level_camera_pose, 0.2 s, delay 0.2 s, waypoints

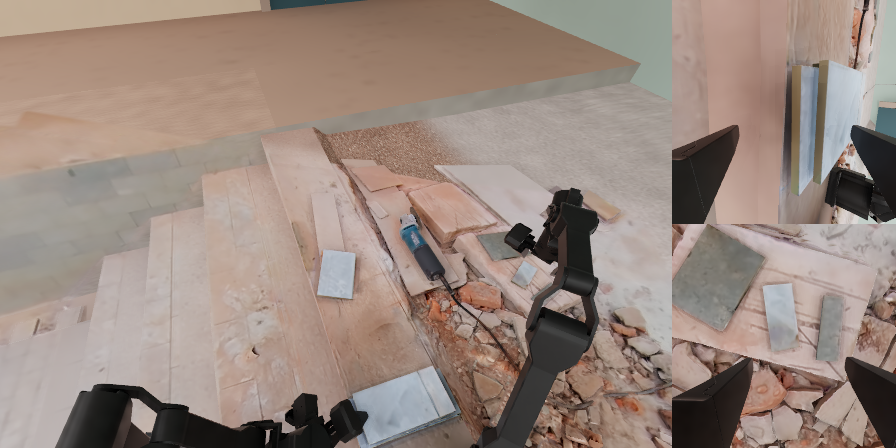R 521 716 526, 25 94 24, 66 1 -75, 69. L 23 806 176, 72 58 39, 55 -81 19, 86. Camera 828, -1 73 69, 100 1 0
R630679381525594524566501425069 L506701294572558539555419519086

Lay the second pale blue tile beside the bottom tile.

R630679381525594524566501425070 L507703295573557538554418518086
